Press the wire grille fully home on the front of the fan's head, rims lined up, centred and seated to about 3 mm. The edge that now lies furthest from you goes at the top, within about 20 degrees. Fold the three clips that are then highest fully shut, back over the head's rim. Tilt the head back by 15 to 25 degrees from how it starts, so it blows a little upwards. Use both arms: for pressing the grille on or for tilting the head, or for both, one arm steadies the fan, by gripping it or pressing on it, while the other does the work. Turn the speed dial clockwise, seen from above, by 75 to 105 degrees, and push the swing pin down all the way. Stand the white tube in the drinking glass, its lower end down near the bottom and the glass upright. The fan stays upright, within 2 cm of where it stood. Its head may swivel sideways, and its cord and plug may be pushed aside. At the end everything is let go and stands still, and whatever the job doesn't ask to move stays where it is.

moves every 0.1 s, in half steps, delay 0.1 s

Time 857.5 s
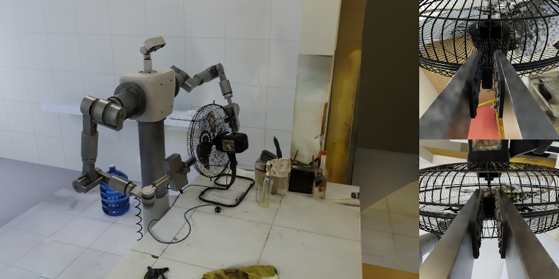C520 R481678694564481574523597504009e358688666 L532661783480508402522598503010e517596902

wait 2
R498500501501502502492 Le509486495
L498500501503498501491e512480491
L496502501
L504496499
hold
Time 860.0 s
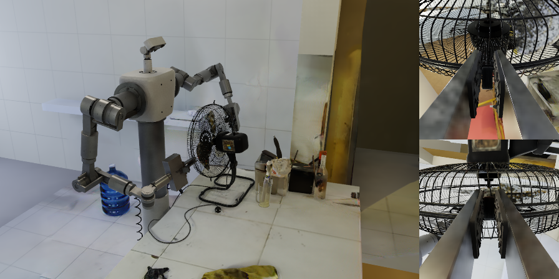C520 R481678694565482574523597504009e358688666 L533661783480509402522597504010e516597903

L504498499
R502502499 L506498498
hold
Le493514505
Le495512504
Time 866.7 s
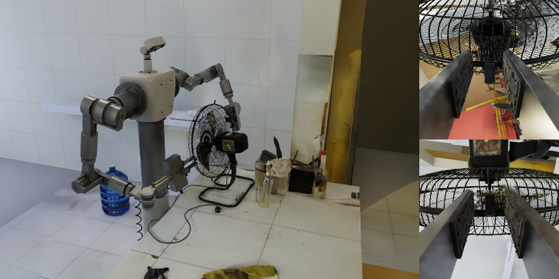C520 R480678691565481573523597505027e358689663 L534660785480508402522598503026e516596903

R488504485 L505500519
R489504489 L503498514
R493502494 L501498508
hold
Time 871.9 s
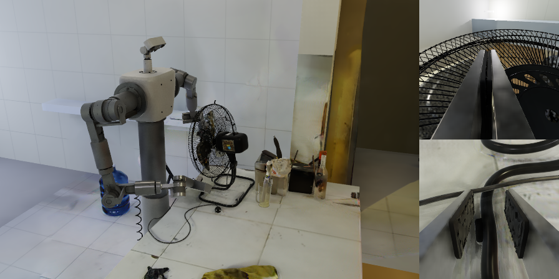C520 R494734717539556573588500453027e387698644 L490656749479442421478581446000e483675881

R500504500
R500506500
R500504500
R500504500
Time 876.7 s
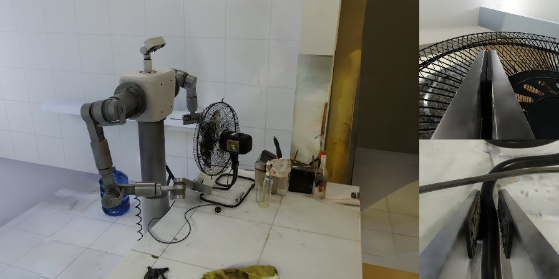C520 R496736717540555573588500452014e387698644 L498646743488438422461575447000e483677878

R496502501 L518482491498502511500
R496502500 L520482490500502513500e488512490
R496504500 L520482490500502511500e487512488
R494504502 L519482488497500510500
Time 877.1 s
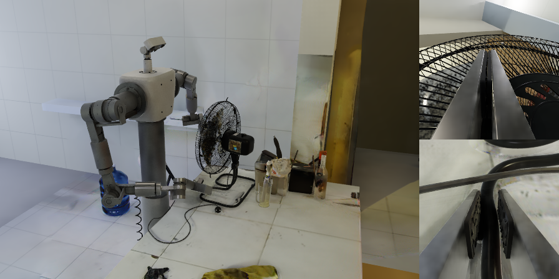C520 R496736717540555573588500452014e387698644 L502642741491437423453571447000e483679876

R496502501 L519482488498500511500
R496502501 L520484490498500511500
R494504502 L522484490498502511500
R496504500 L521484488500502511500
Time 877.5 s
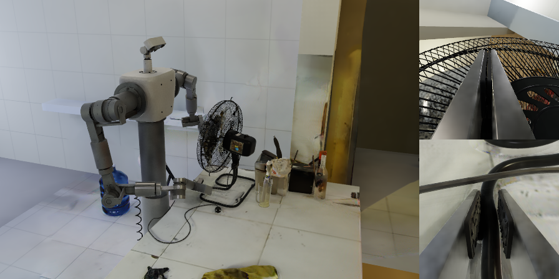C520 R496736717540555573588500452014e387698644 L506638739496435424447566446000e482681873

R496502500 L517488489499500509500
R494502502 L516490492498500507500
R494504502 L513492495498502507500
R496504501 L509496496
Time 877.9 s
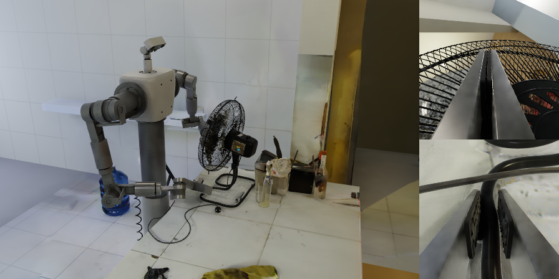C520 R496736717540555573588500452014e387698644 L509636737499434425443562446000e482682871

R496504501 L506498498e490506495
R494504502 Le488506496
R496502501
R496502501
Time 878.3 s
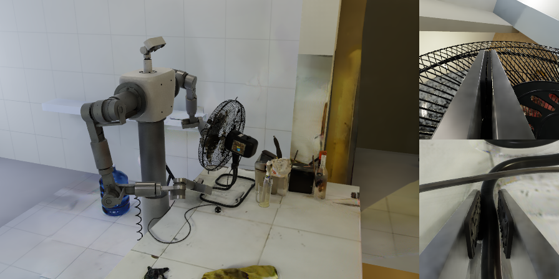C520 R496736717540555573588500452014e387698644 L509635737499434425443562446000e481682870

R494504500
R496504501
R496502501
R494502502
R496502501 L497500503
R496502501 L491498505
R493502503 L483496511
R493502503 L478494517
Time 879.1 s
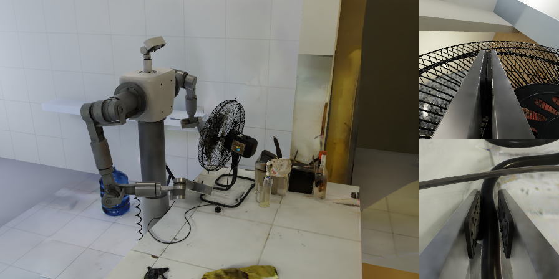C520 R495737717540556573588499452014e386698644 L508634738500434425442561446000e480682872

R491502505 L478496517
R490500508 L480496514
R488500507 L486496509
R488500507 L493498505
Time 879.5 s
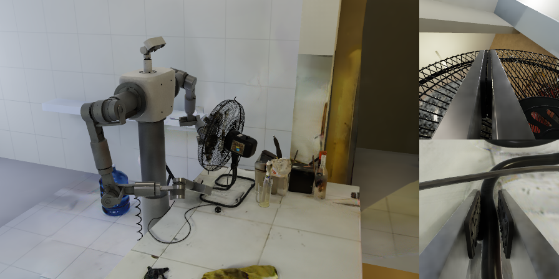C520 R495737717541556572587499451014e386698644 L504633741500434425442561446000e477681875

R489502506 Le487502500
R491502505 Le487504499
R493500505
R493500503
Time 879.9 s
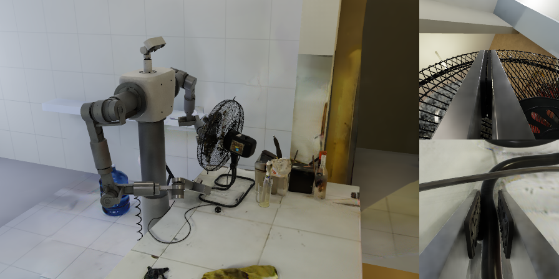C520 R494737717541556572587499451014e385698645 L503633741500434425442561446000e476681875

R493502503
R493502505
R495500504
R494502502
R494502502
R495500504
R493502505500498500514
R494502502500498500513
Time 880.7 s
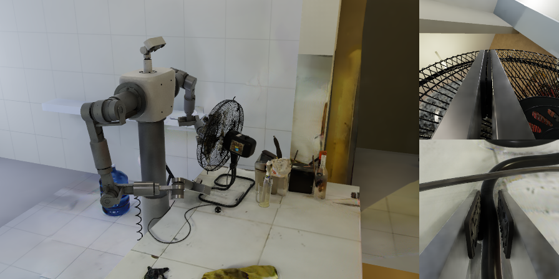C520 R493737718540556573588499452022e385698645 L503633741500434425442562446000e476681875

R496500501
hold
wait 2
R497494499
R499488496
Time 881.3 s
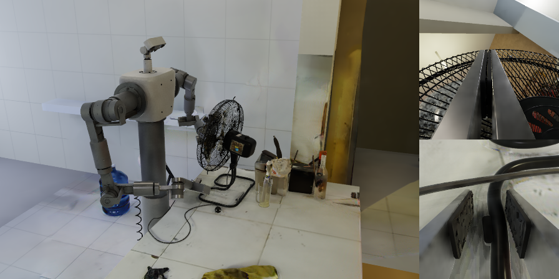C520 R493737718539556573588499453028e384698645 L503633741500434425442561446000e476681875

R497480493
R495472491
R496474491
R499476492
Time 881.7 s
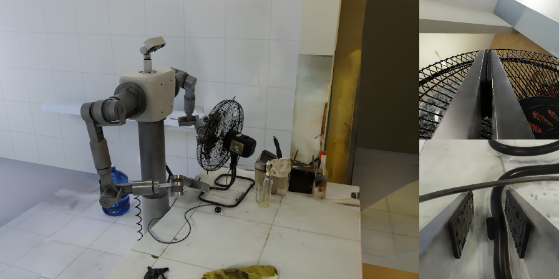C520 R491732717539556573589500454028e384698644 L503633741500434425442561446000e476681875

R500484494
R500490496
R501496497
hold
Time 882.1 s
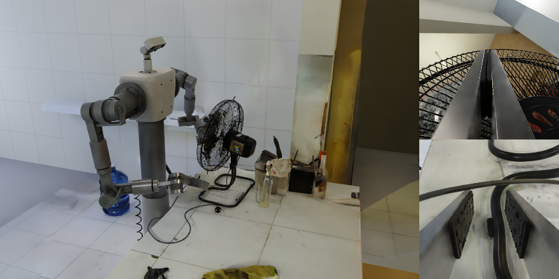C520 R491729716538556573589500454028e384698643 L503633741500434425442561446000e476681875

hold
hold
R491490476500500500473 L506504511505502496500
R481484449500500500473 L513508523512506491500
R468476416500500500493 L523514538518510485500
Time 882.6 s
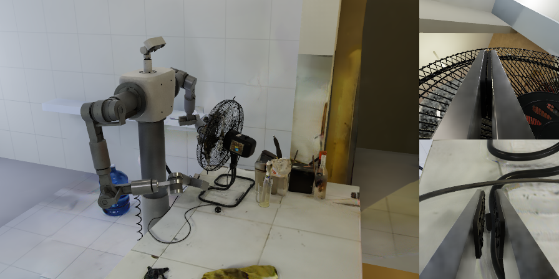C520 R489727711539556573589500454000e382698638 L504634744497437422443565450000e481676880

R457470392 L529516549522512479500
R458462388 L531518553523514476500
R458454390 L531518553523514476500
R477446423517512523500 L532518552526514477500
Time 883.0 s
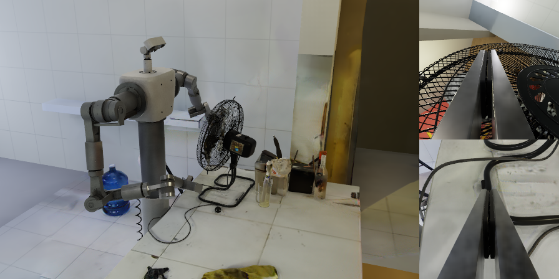C520 R480718688539556573589500454000e377697626 L511637755479453414451581467000e496657892

R491440454535522547500 L532518552524514478500
R502428471538522550500 L532518552523514476500
R509422479539524552500 L532518552524512478500
R513420482541524551500 L533518554524512478500
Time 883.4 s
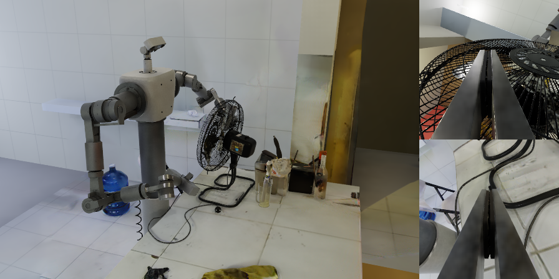C520 R479704680532548582569547445000e382697622 L518641766464473410463592488000e508635899

R510420481540524549500 L533518554524514478500
R511420483541524551500 L533516554523514476500
R511420483541524551500 L533516554523514476500
R512412487530520546500 L535518549524514478500
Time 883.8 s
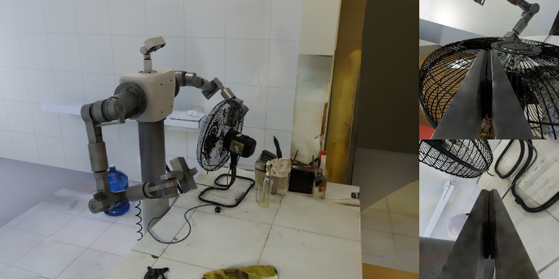C520 R481687676532534588531584456000e392696623 L525645778452497412478597508000e514620901

R515406490522518541500 L537516546523514476500
R522392496505514530500 L537514531513508484500
R526380501491510522500 L539512517504502494500
R529376502489508521500 L540510509
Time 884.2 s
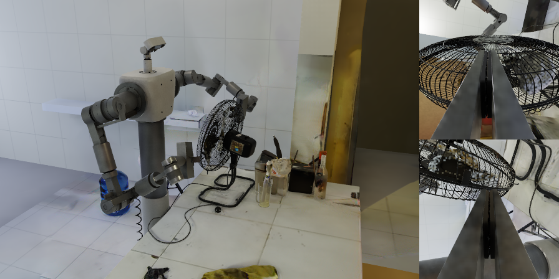C520 R485663675533537587501592460000e413691620 L534649786447512416490597520000e518616899

R529374504489508521500 L542510503
R530376512489508521500 L534508500
R529380521489508521500 L530508499
R525402538494510517500 L522506500
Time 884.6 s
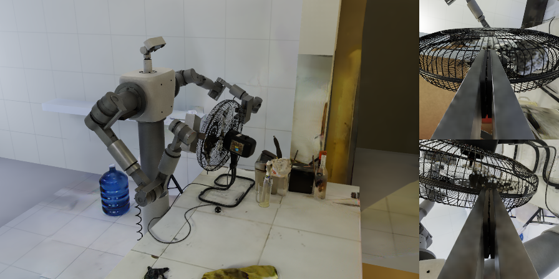C520 R491637677531550581480587454000e447674617 L542651786447512416490597520000e521621896

R522424552497512514500 L513502500
R520434559499512515500 L504500500
R520436563499512515500
R517446558499512513500
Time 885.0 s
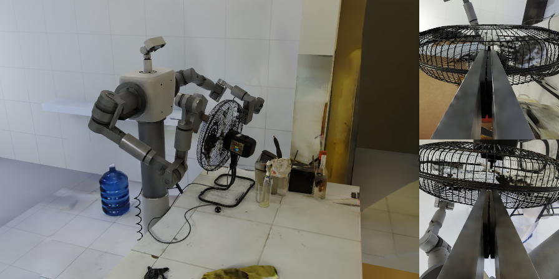C520 R496623689532555577464583457000e467656623 L543651786447512416490597520000e522622894

R515452552498510511500
R509466535499506509500
R506478521
R504492509
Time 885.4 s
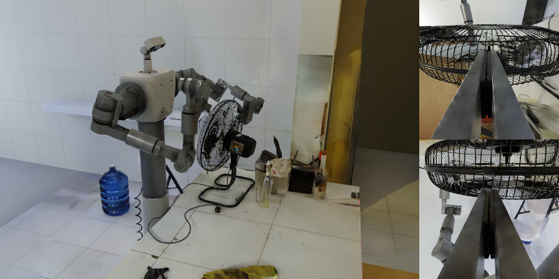C520 R498615697533557575457580458000e475646630 L543651786447512416490597520000e522622894

hold
hold
hold
R506514511499502503500 L495506481
R512528521 L490514461498502501500
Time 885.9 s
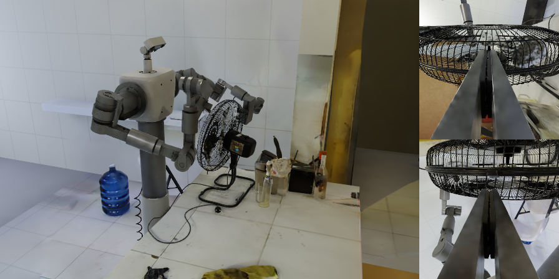C520 R499616698533558574456579458000e475646630 L543652785447512416490597520000e523624893

R525522503 L510514464
R537514480 L534510470
R541512474 L543508471
R544512475 L543508471
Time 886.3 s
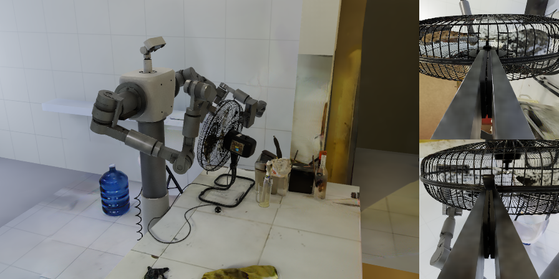C520 R506620697532558575456579458000e473649629 L548654778447511416490598519000e526629888

R527514492 L518504474
R510516509 L493502477
R506516515 L486502480
R504516516 L487502482
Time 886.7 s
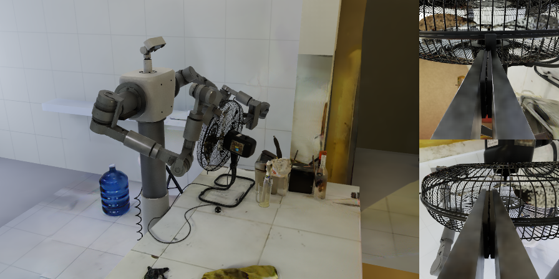C520 R510623696533558574455579458000e472651627 L550655773447511416490598519000e529631884

R498510511 L489502493
R492502507 L491500504
R495500504 L494498502
hold
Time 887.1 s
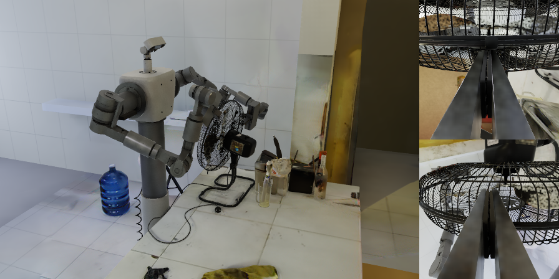C520 R510624698533558575456579458000e471652628 L548655772447511416490598519000e529632884

R498494494 L505500509
R497486486 L512498515
R494484485 L511498517
R493484488 L509496518
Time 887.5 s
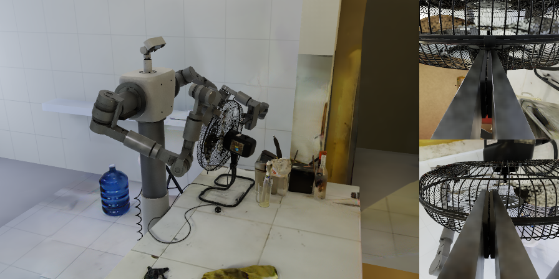C520 R509622697532558575456579458000e472651628 L549655774446511416489597520000e528631884

R491490499 L499496513
R489496506 L490498508
R493500505 L493500503
hold
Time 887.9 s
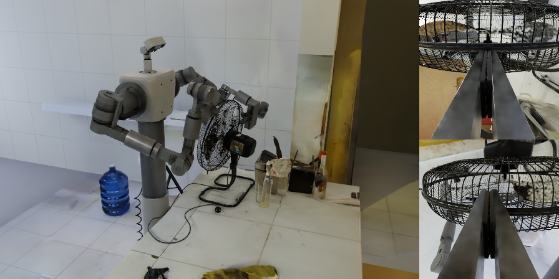C520 R507621696533558574455579458000e473650628 L548655776446511417490597520000e528630885

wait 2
R501502502
R503504503 L499500496
R503504503501498497500 L498500494
R502504506 L499500496
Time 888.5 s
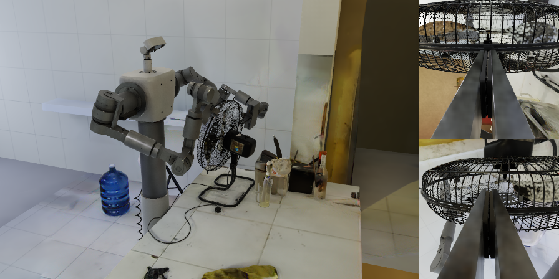C520 R508621697533558575456579458000e472650628 L548655776446511417490597520000e528630885

R502506506 L499500496
R504506505 L499500496
R503504503
hold
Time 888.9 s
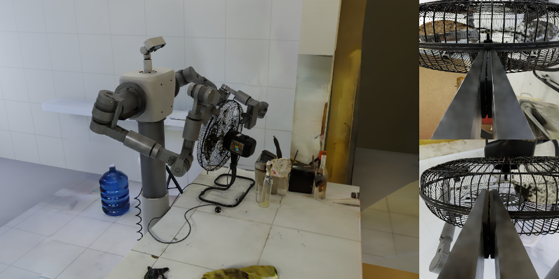C520 R508622697533558575457580458000e472651628 L548655775446512416490598520000e528630885

hold
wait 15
R498496494 L507500508
R498492488 L515498516
R488482479 L530496529
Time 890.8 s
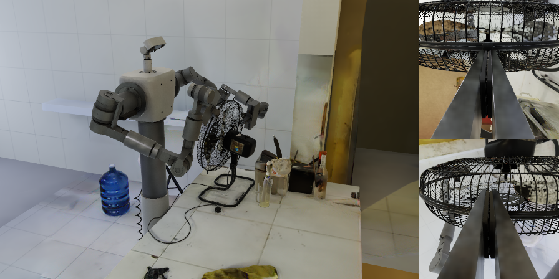C520 R508622697532557575457580458000e472650628 L549655777446512416490597520000e528630885

R477474472 L543496541
R465466475 L536498533
R454462481 L526498522
R465472487 L512498510
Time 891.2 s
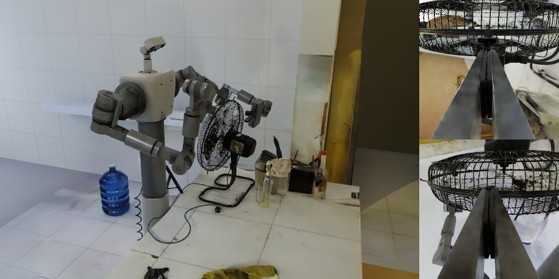C520 R500615691532558575456579458000e475646627 L557654784446511416489597520000e530629883

R480484493
R492494497
hold
hold
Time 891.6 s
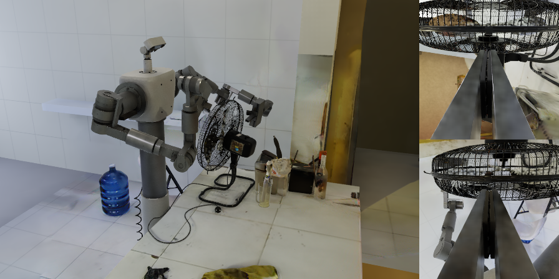C520 R498613690533557575457580458000e476643627 L557654784447511416489597520000e530629883

hold
L501500504e498498505
L505500513503496501500e493496511
L510498526504492500500e486494520
L513500540506492500500e481490524
L517498551511490500500e477484530
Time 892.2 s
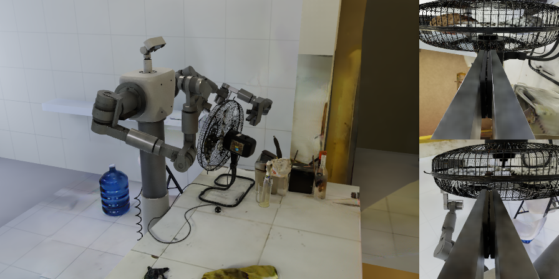C520 R498613690533557575457580458000e476643627 L559653789450513415489597522000e528627887

L521494561513486501500e471480537
L523492573515484501500e466474541
L522488581517484500500e465466543
L521482588519482499500e463458544
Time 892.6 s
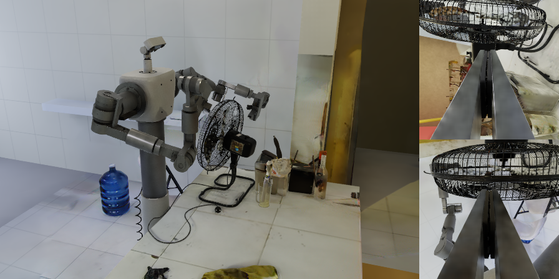C520 R498613690533557575457580458000e476643627 L564651804460523411485594531000e521621894

L520476593521482499500e461452543
L518470594523482500500e464444539
L518460592527484498500e464434535
L516450588530484495500e466426530
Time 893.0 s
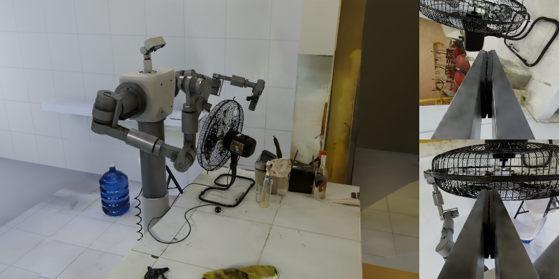C520 R498613690533557575457580458000e476643627 L568644824472539412481587545000e513609903

L514440578530484495500e469420525
L510436567532488494500e476416515
L509426552534490494500e484412504
L509420535536492493500e492408495
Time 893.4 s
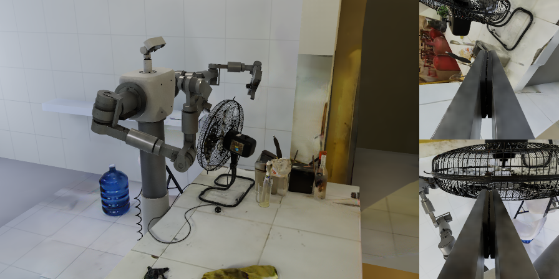C520 R498613690533557575457580458000e476643627 L571628839484560422480575563000e509592906

L508424514536498493500e503408484
L509416495534500489500e510408475
L507422474533502492500e516414464
L504428454533506490500e527420453
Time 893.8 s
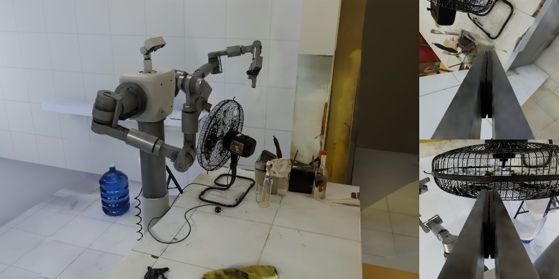C520 R498613690533557575457580458000e476643627 L573610838489579440483558579000e510573900

L501436434533510490500e535428444
L497446418529512491500e544434434
L490458401527516492500e550446428
L484468390526518495500e555456419
